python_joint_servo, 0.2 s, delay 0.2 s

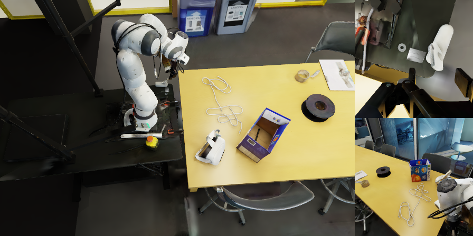R joints 31 -4 24 -155 16 136 24, 167 295 166, -29 -10 -95, -31 95 -1, 55. Camera 148 -702 1449, 4 45 -89, 100 -8 0
arm.servo_j([0.541, -0.061, 0.426, -2.700, 0.277, 2.375, 0.418])
arm.gripper.move(0.055)

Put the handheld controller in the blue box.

arm.servo_j([0.575, 0.120, 0.450, -2.692, 0.191, 2.531, 0.412])
